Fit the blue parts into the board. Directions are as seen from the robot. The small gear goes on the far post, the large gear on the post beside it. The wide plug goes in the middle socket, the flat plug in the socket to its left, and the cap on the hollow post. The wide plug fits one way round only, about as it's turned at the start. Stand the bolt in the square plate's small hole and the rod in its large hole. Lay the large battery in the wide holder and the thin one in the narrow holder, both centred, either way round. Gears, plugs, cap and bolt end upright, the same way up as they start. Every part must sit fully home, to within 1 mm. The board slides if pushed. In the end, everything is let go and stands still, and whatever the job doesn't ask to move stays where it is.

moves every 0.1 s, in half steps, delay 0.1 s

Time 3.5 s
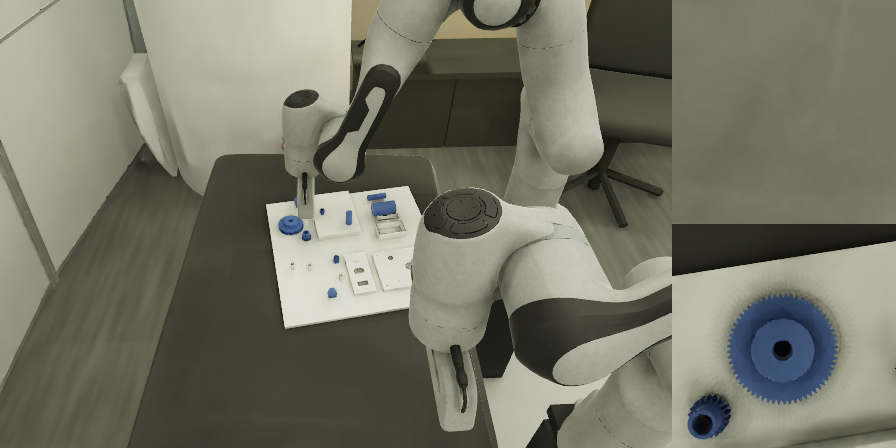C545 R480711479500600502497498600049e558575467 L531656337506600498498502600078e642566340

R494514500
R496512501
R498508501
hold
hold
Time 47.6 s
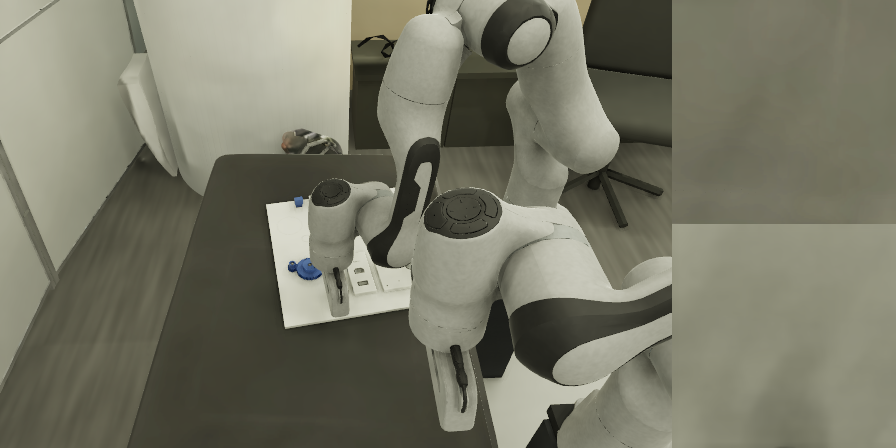C545 R495725424500600501482499598011e554581445 L531656337506600498498502600078e642566340

hold
hold
hold
hold
hold
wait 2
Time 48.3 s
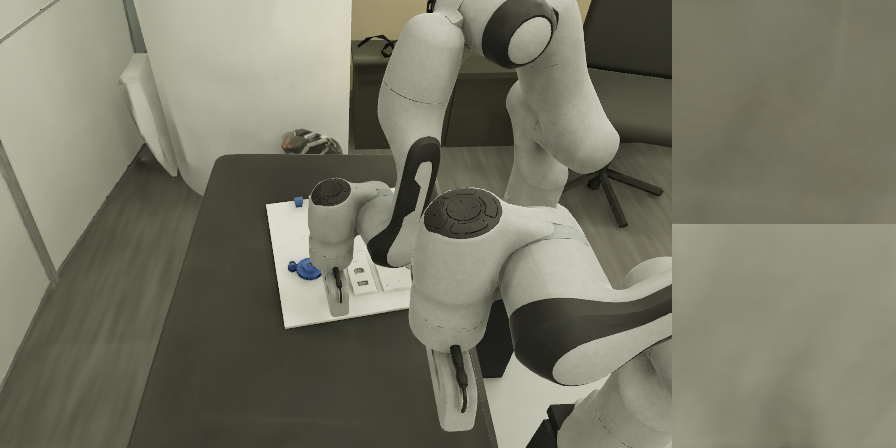C545 R495725424500600501482499598009e555580445 L531656337506600498498502600078e642566340

hold
R502490499500500500491
R500480500500500500491
R509460503504500499491
R517446508508500498491
R544442521512500497491
R565446529513500496491
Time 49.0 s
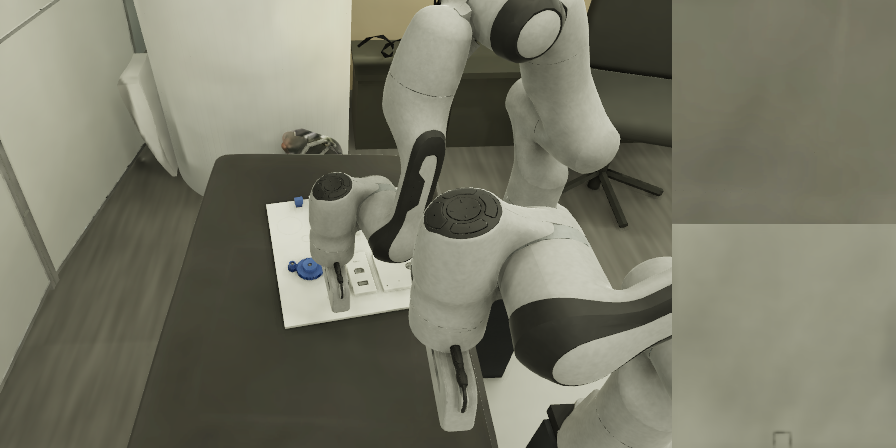C545 R496720425500600502482498598009e558578446 L531656337506600498498502600078e642566340

R565460531513500496491
R568476532513498496491
R559486531513498496491
R552494528513500496491
R542498523512500497491
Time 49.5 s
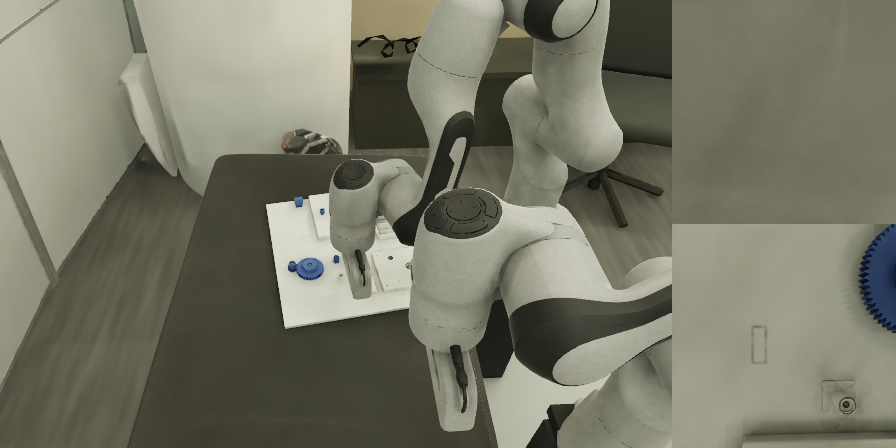C545 R506715429502600507481493598009e568571447 L531656337506600498498502600078e642566340

R530498516510500499491
R523498514510500499491
R519498513510500499491
R516500512508498500491
R516500512508498500491
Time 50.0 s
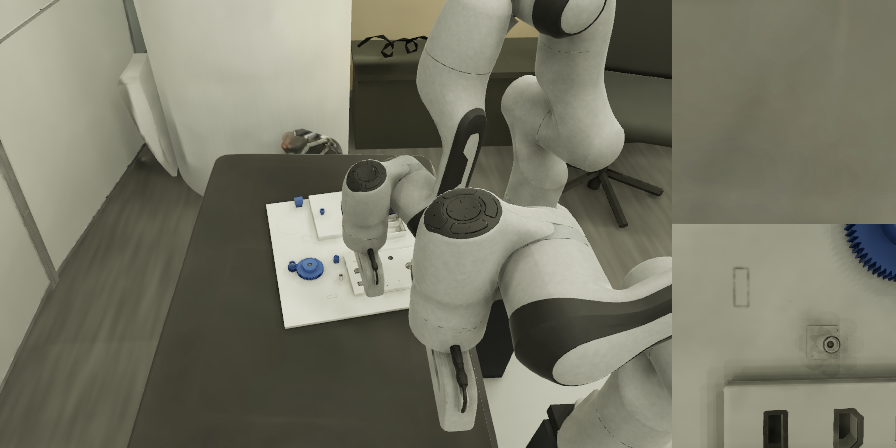C545 R513715432503599512481489598009e571570448 L531656337506600498498502600078e642566340

R516500512508500500491
R516500512508500500491
R511498509508500500491
R504496507506500500491
R499496504
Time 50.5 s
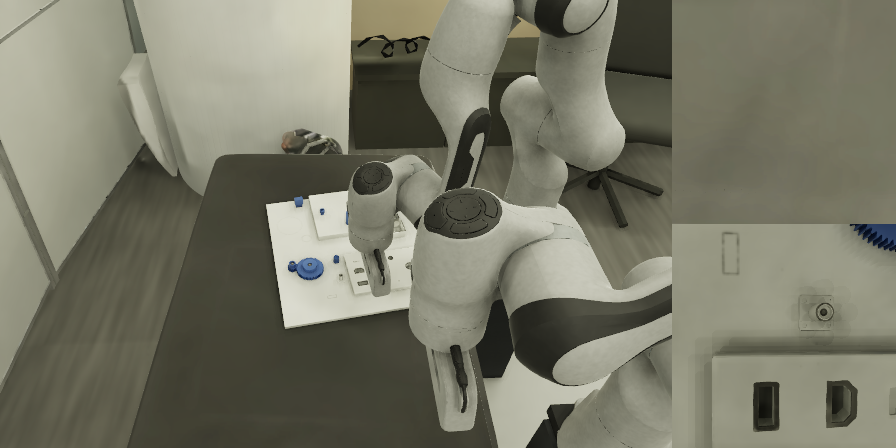C545 R516716434504599514481487597009e571569448 L531656337506600498498502600078e642566340

R497496503
R497496503
R497496503
R497496503
R496496501
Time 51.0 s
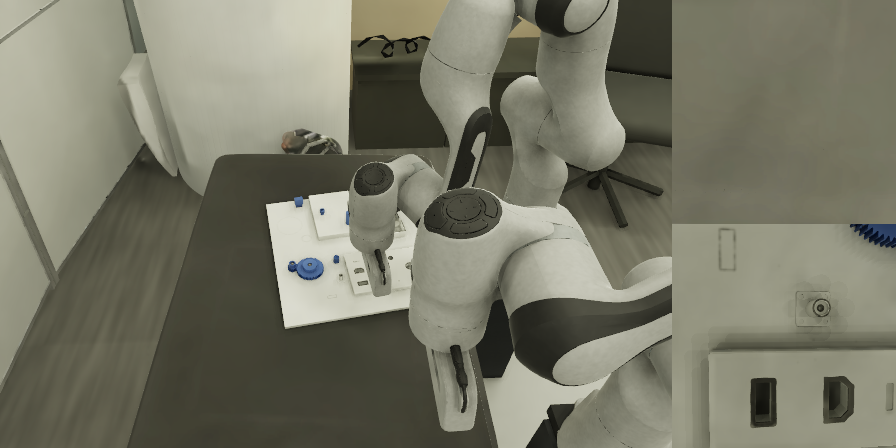C545 R516716434504599515481486597009e571569448 L531656337506600498498502600078e642566340

R496498501
R496500499
hold
hold
hold
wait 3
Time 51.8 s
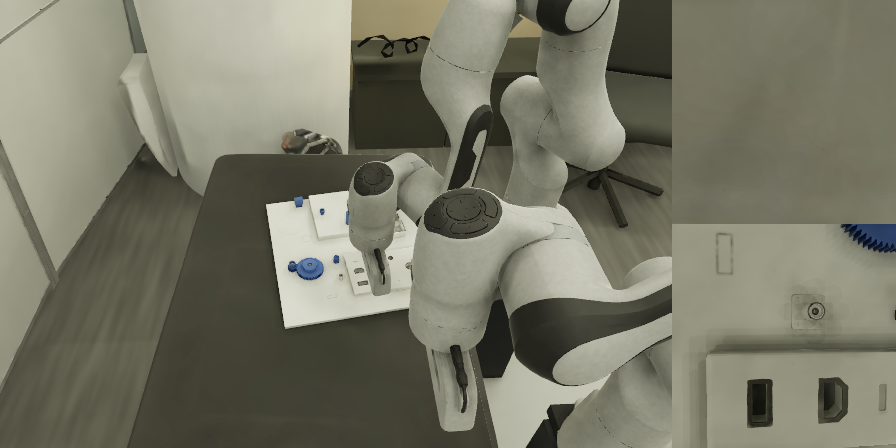C545 R516715434504599516481485597009e572569448 L531656337506600498498502600078e642566340

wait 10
R493516498
R488524495
R488526493
R485528492
R486528489
R486526487
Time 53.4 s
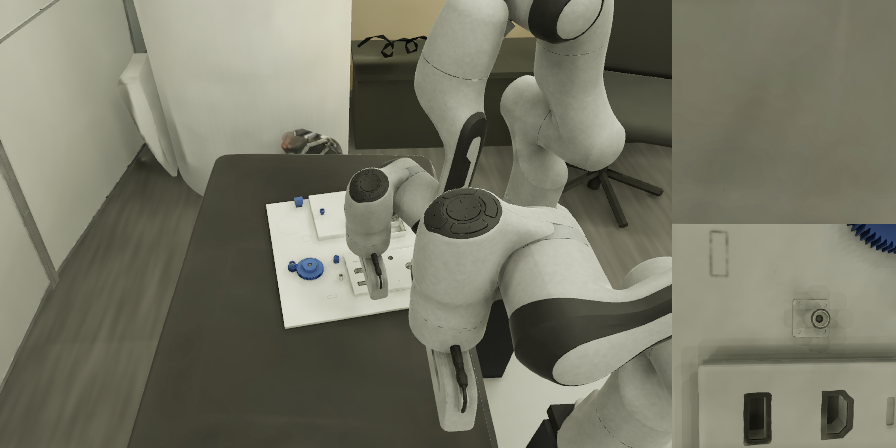C545 R514718434505598518480484597009e569571446 L531656337506600498498502600078e642566340

R488524489
R489522491
R491518492
R493514492
R493512492
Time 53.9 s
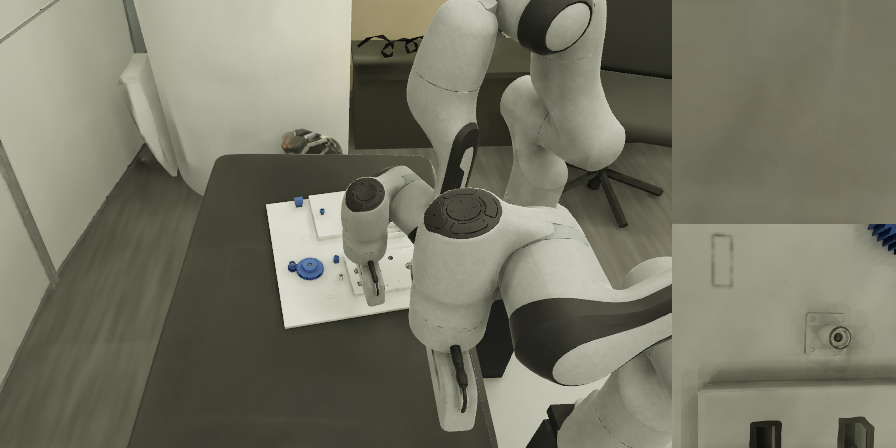C545 R513722433505598518479483596009e565574444 L531656337506600498498502600078e642566340

R494510493495502504491
R496508493495502504491
R496508493495502504491
R496506495495502504491
R496506495
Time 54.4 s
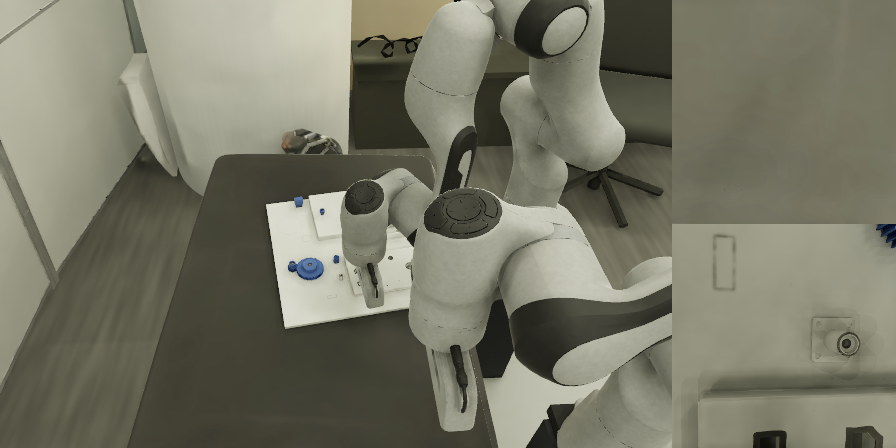C545 R513723433505598518479483596009e564575443 L531656337506600498498502600078e642566340

R496506495
R496506495
R499506496
R499506498
R502506499
R502506499
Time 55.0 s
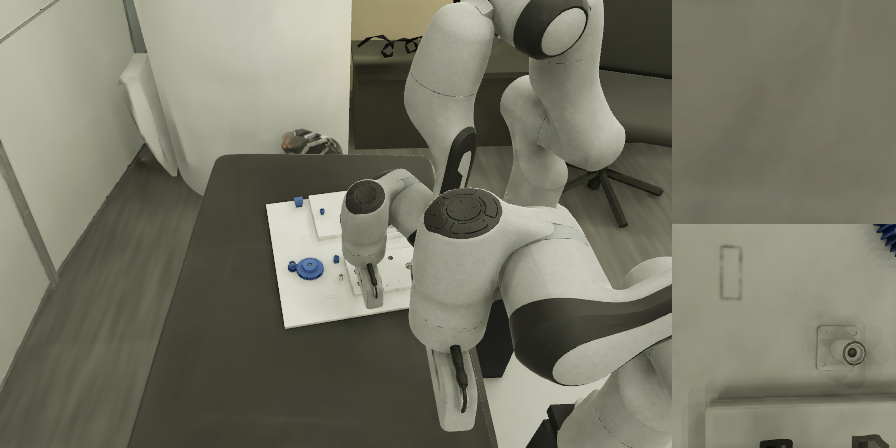C545 R512723432503598517480484597009e564575443 L531656337506600498498502600078e642566340

R501508498
R500508494
R499510490
R499510488
R496510487
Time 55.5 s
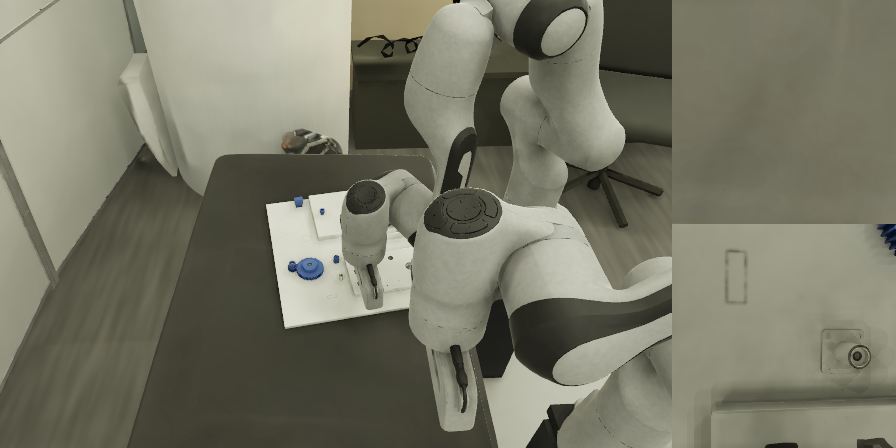C545 R512723432503599517480484597009e564575443 L531657337506600498498502600078e642566340

R496510487
R494506485
R494502481
R494502481
R494502481
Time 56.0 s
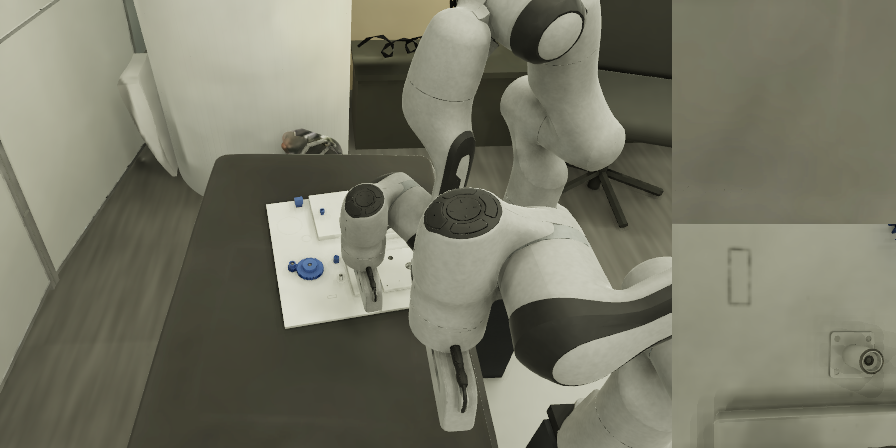C545 R512724431504598517480484597008e563576442 L531657337506600498498502600078e642566340

R494500481
R494500481
R494500481
R494500481
R494500481
R494500481
R497502490496500501491
R499502496492500502491
R501504502490500503491
R501504504490500503491
R502504508488498501491
R505504511486498502491
R506506513484496503491
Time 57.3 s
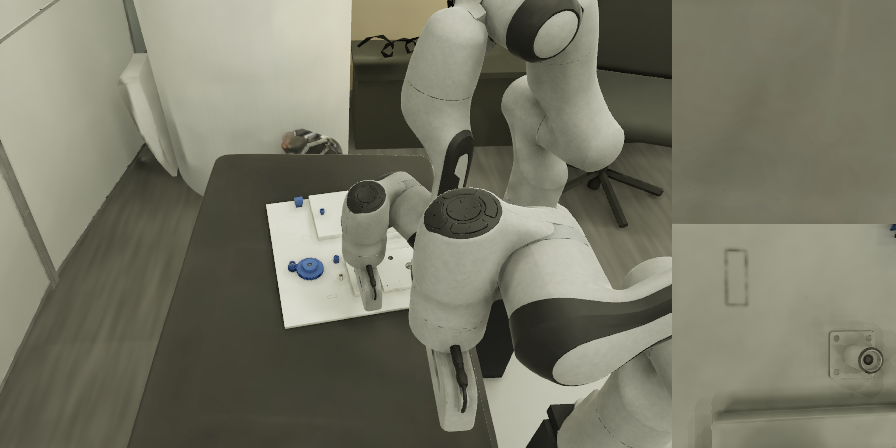C545 R512725432502599513482488598009e561576444 L531657337506600498498502600078e642566340

R508506514482496503491
R509506516482496503491
R509506516484496501491
R509506516489496499491
R508506514494496500491
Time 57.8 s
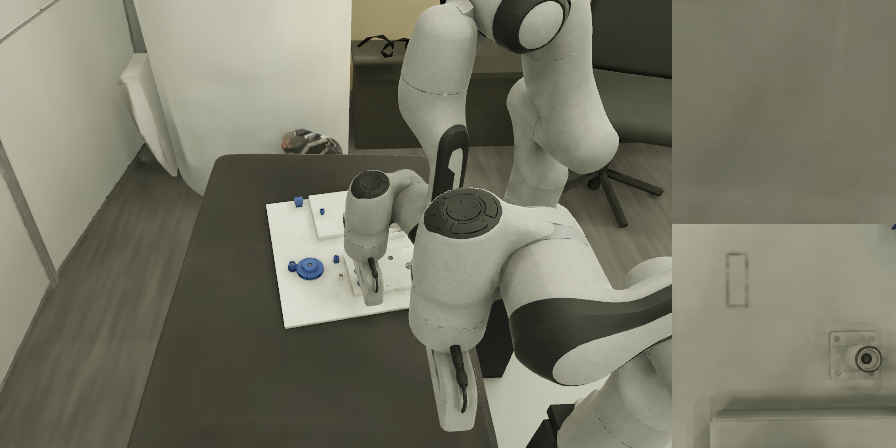C545 R512725432499600503482497598009e559576449 L531657337506600498498502600078e642566340

R508506514
R508506514
R508506514
R508506514
R508506514
R508506514
R505504509501496498514
R502502506501496498513
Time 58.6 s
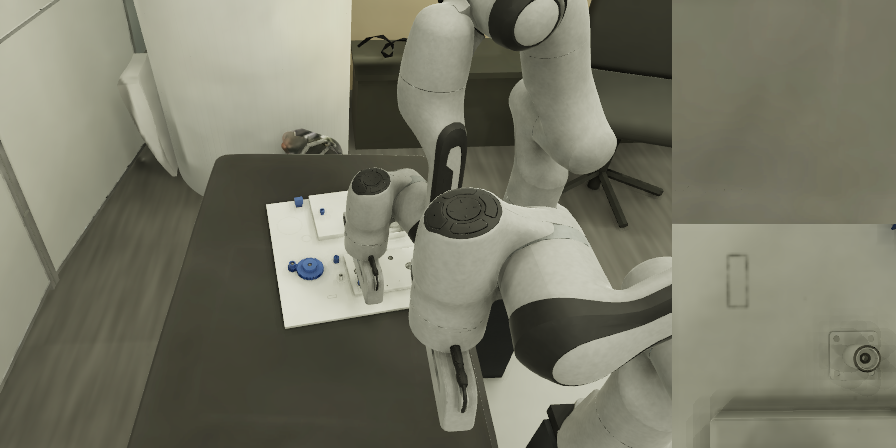C545 R512725432499600500482499598009e558576451 L531657337506600498498502600078e642566340

R502492506501496498512
R501478504
R498452507
R495430510
R482412539
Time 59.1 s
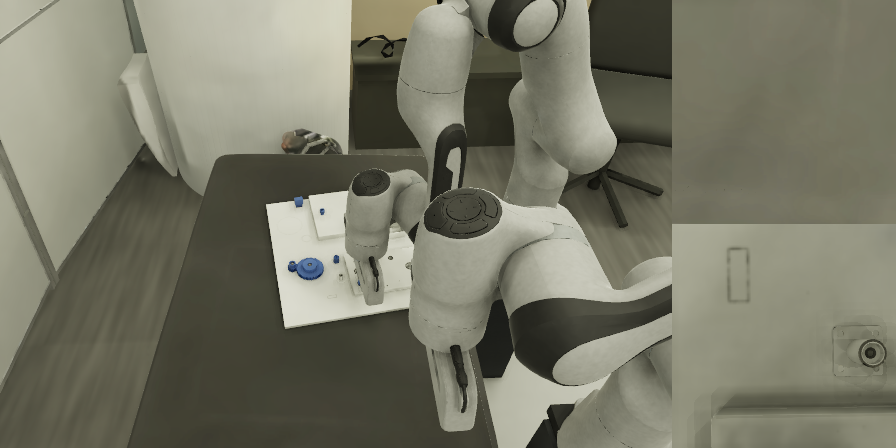C545 R512725432499600500483500598021e559576451 L531657337506600498498502600078e642566340

R472402567
R470416582
R476436580
R486458565501494498500
R493472548501494496500
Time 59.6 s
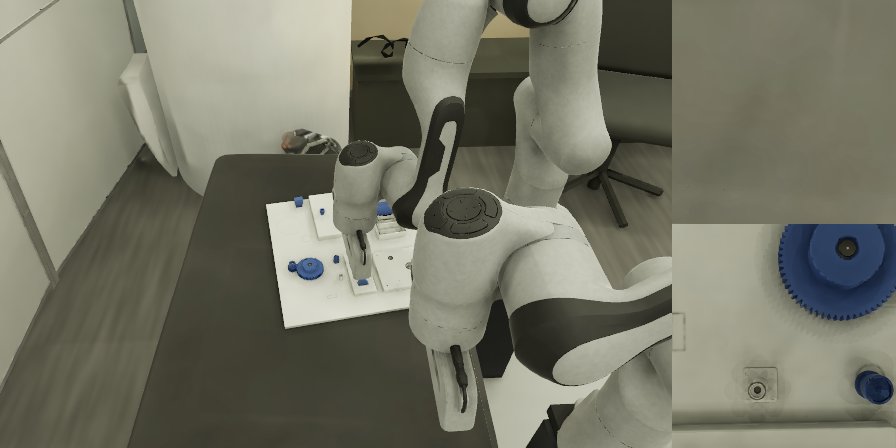C545 R506715442498600501483499599021e565571457 L531657337506600498498502600078e642566340

R499478532501494496500
R497478526499494496500
R496480522499494498500
R494482523499494498500
R495484524501494498500
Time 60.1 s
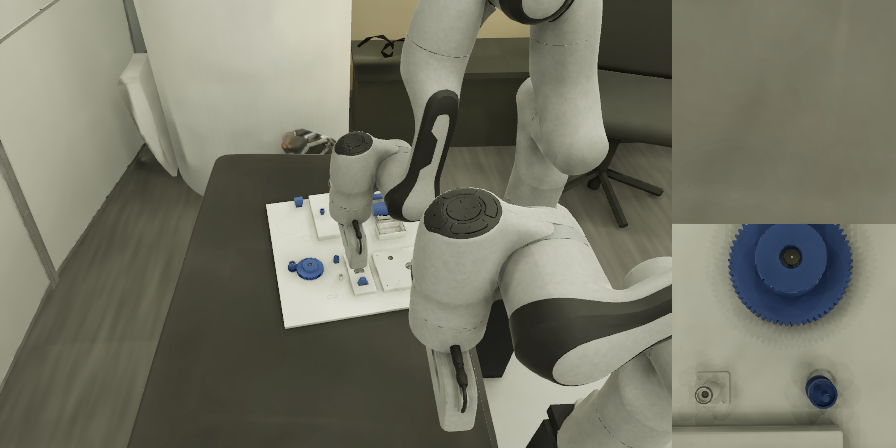C545 R504715447498600500482499598021e566571460 L531657337506600498498502600078e642566340

R495486524501494496500
R493488525501494496500
R494488523501494496500
R497488518501494496500
R500490513501494496500
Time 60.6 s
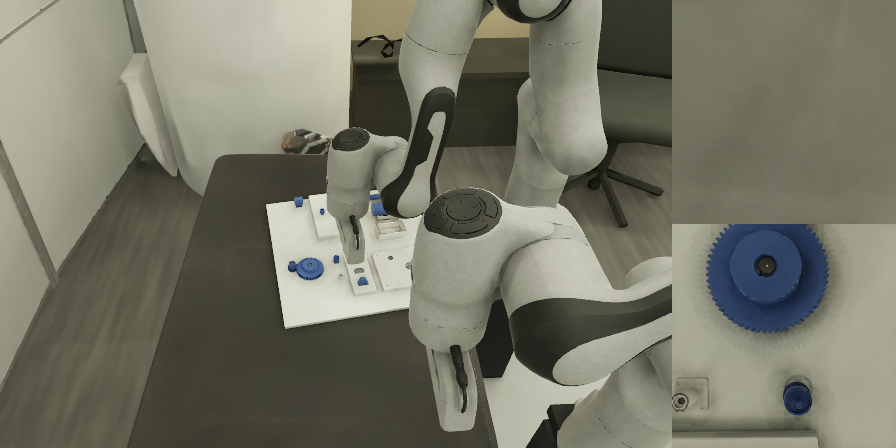C545 R503714449498600500482499598021e566571461 L531657337506600498498502600078e642566340

R501490510501496496500
R503490510
R503490510
R500490508
R500490508
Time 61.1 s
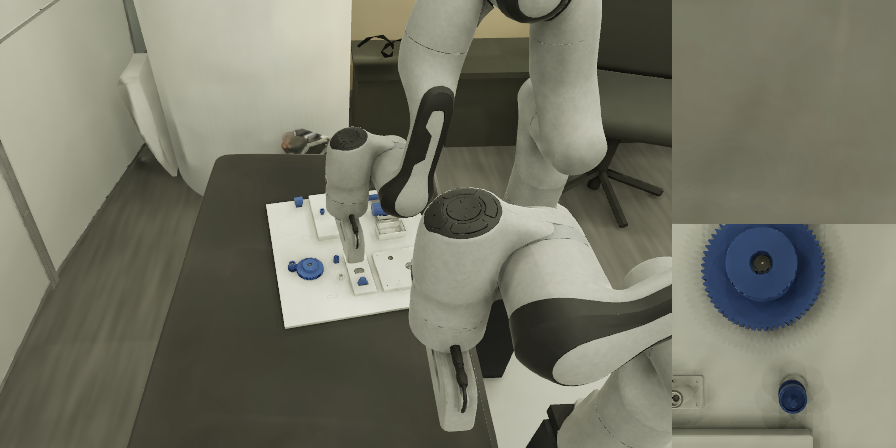C545 R503714450500600501481499598021e566571461 L531657337506600498498502600078e642566340

R502490506
R503490503
R502490501
R504492501
R504494501
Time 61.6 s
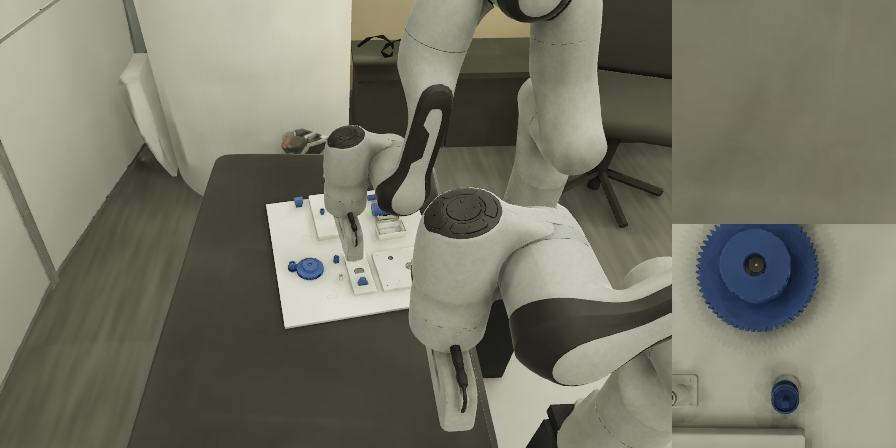C545 R502714451501600501480499598021e566570461 L531657337506600498498502600078e642566340

R504496501
R506500500
R506500500
R506502500
hold
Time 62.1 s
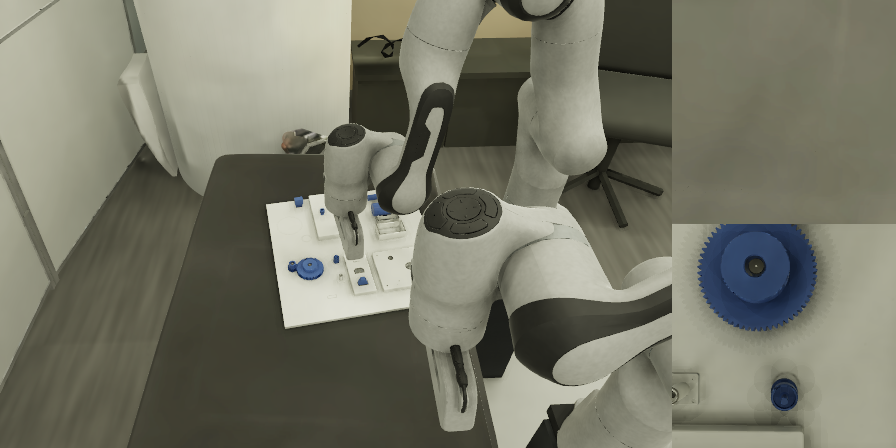C545 R503713451501600501480499598021e567570461 L531657337506600498498502600078e642566340

hold
hold
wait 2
R489512497499500502508
R480526495499500502508
R473542493499500502506
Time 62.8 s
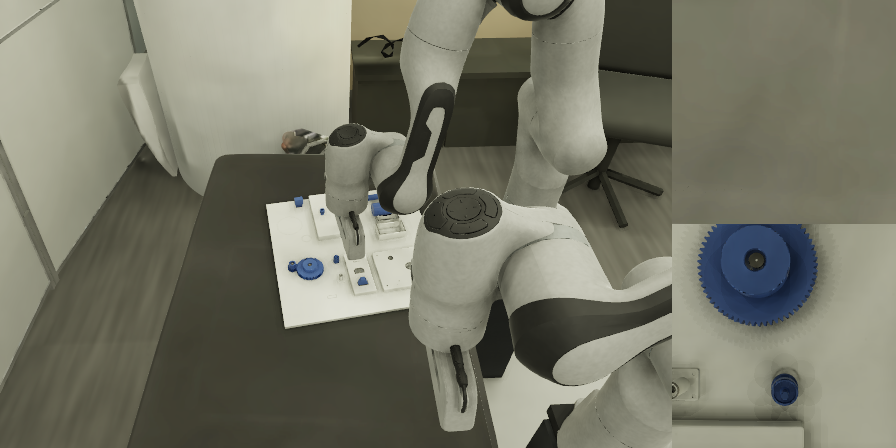C545 R503713451501600501480499598024e567570461 L531657337506600498498502600078e642566340

R469556493
R469558493
R469562493
R471560492
R472556491
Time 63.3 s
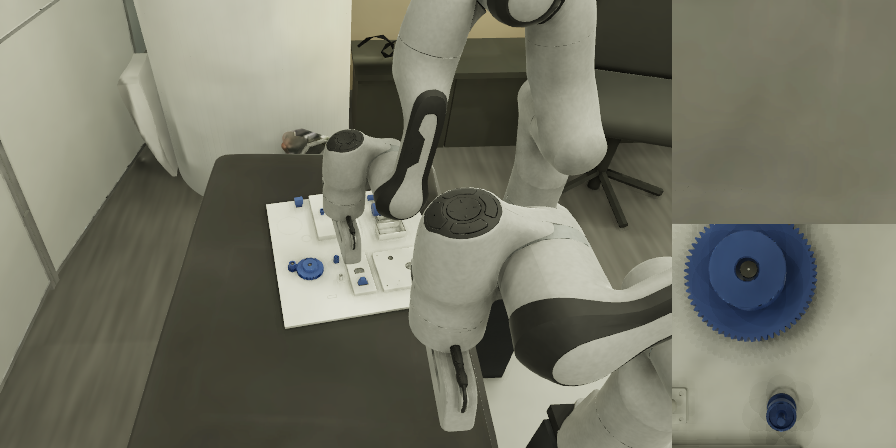C545 R501717451500600500481500598027e562572461 L531657337506600498498502600078e642566340

R476550490
R478546490
R478544490
R480542489
R481540491
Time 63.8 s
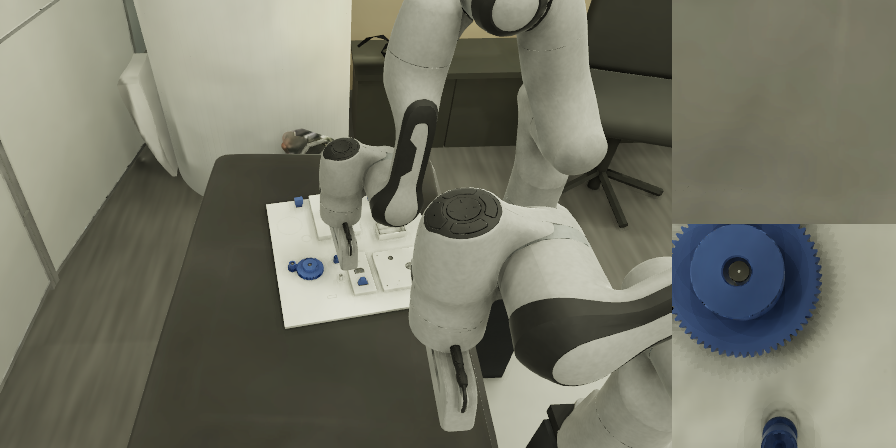C545 R500722451500600500481500598027e558576460 L531657337506600498498502600078e642566340

R483538492
R483534492
R483530492
R483528492
R485526492
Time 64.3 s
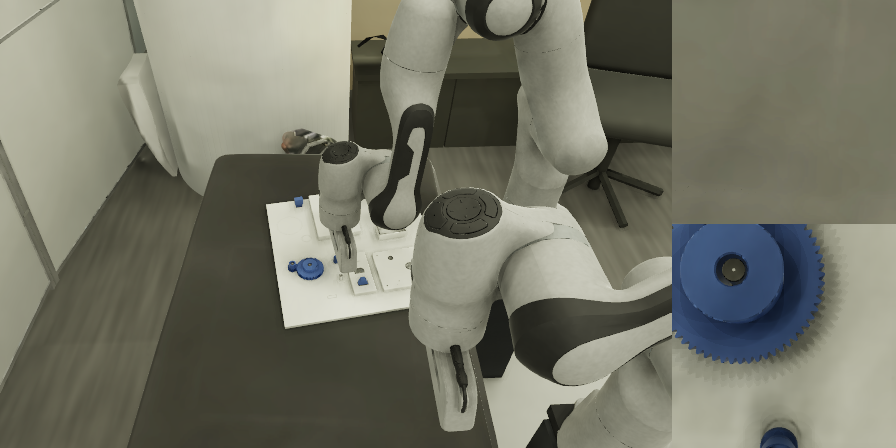C545 R499724451500600500481500598027e556577460 L531657337506600498498502600078e642566340

R485526492
R487524491
R490520495
R495512497
hold
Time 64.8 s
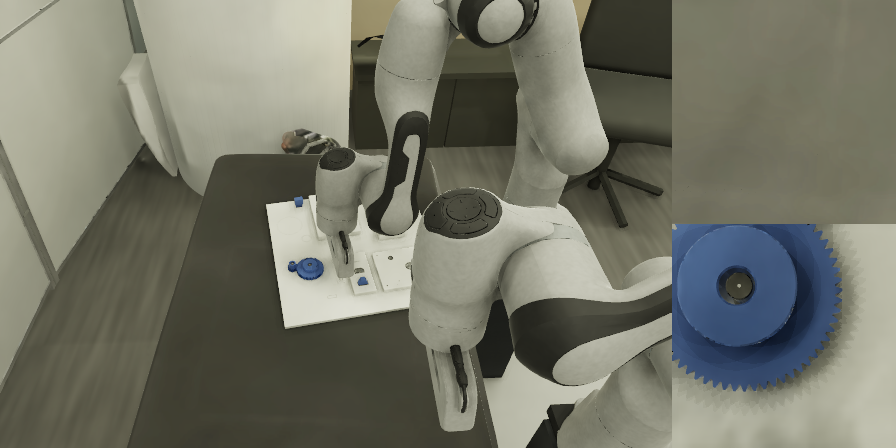C545 R498727450500600500480500598027e553579459 L531657337506600498498502600078e642566340

R501496502
R502492501
R502490499
R502490499
R502490499
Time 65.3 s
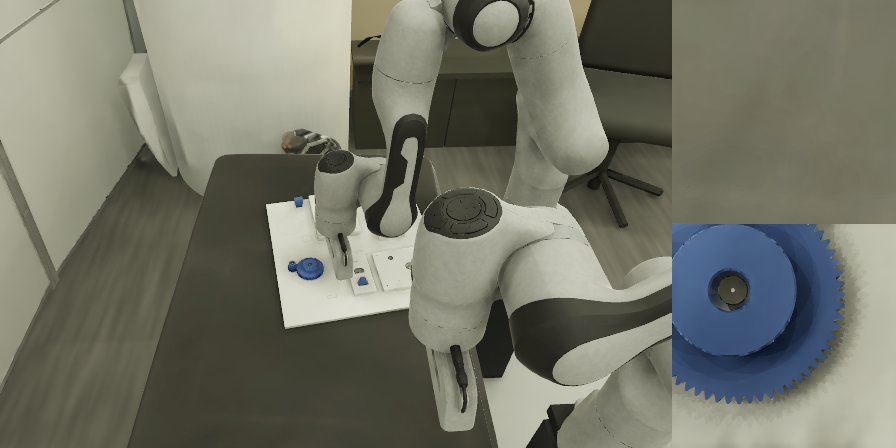C545 R497728450500600500480500598027e552581459 L531657337506600498498502600078e642566340

R502490499
R502490499
R504492501
R504494501
R506496500
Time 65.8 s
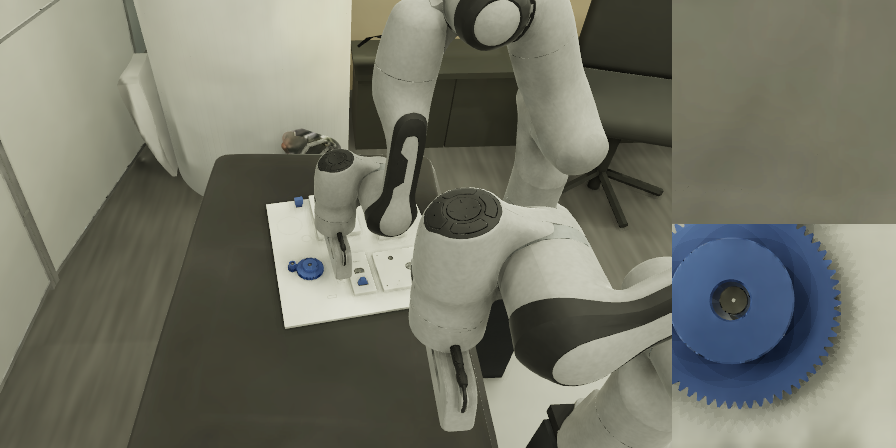C545 R496727450499600500480500598027e552580459 L531657337506600498498502600078e642566340

R509498502
R509500502
R506500500
hold
hold
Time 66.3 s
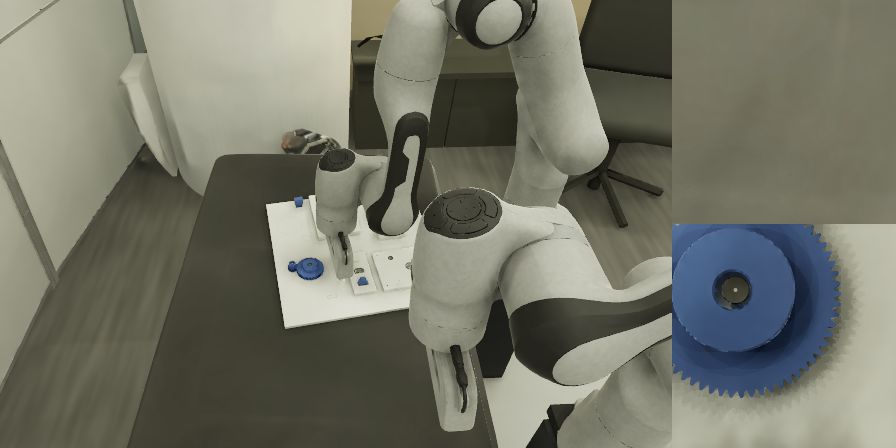C545 R497727450499600500480500598027e552580459 L531657337506600498498502600078e642566340

hold
hold
R500500500500500500482
R500500500500500500482
R500500500500500500492
hold
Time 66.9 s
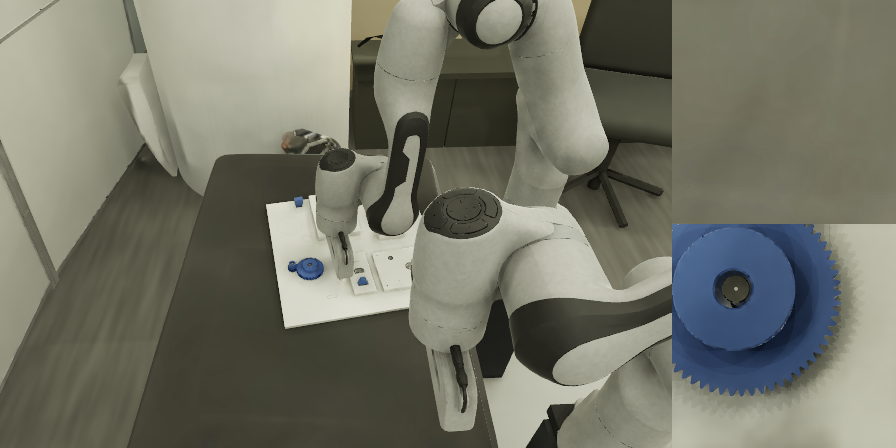C545 R497727450499600500480500598012e553580459 L531657337506600498498502600078e642566340

hold
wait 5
R500488500500500500488
R500476500500500500488
R504452493499498502488
R507432488498494509490
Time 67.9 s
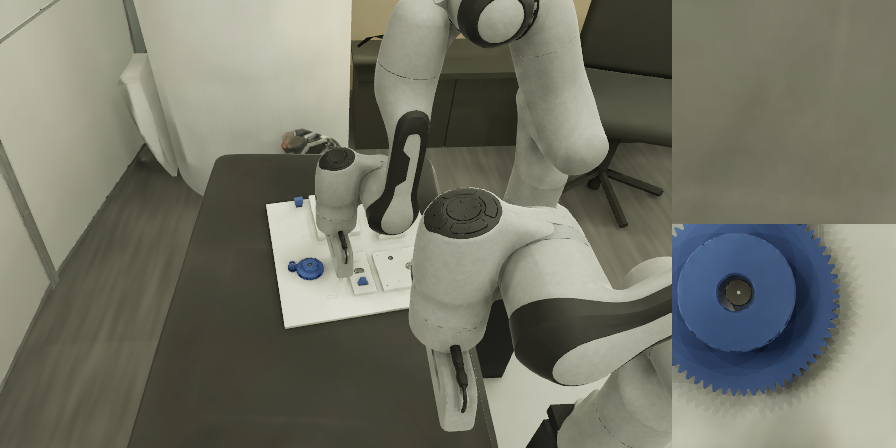C545 R497726450499600500480499598012e554579459 L531657337506600498498502600078e642566340

R519434473497494511490
R527444465497494511490
R530458462497494511490
R527472463499494511490
R519484472498496509490
